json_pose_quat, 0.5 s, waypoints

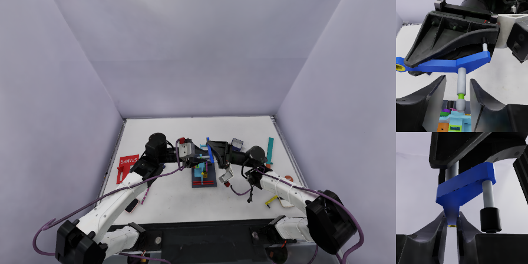R 305 -19 327, 16 98 14, -21 -10 97, 13. L 257 6 321, 8 -99 -10, -97 -6 -22, 32. Camera -55 41 878, 62 -2 -79, -4 -100 0
{"right": {"position": [0.305, -0.019, 0.327], "rotation": [0.132, -0.009, 0.656, 0.743], "gripper": 0.013}, "left": {"position": [0.257, 0.006, 0.321], "rotation": [0.396, 0.486, -0.560, 0.542], "gripper": 0.032}}

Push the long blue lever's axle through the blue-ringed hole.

{"right": {"position": [0.307, -0.020, 0.328], "rotation": [0.139, 0.000, 0.656, 0.742], "gripper": 0.000}, "left": {"position": [0.250, 0.042, 0.327], "rotation": [0.395, 0.481, -0.564, 0.542], "gripper": 0.033}}
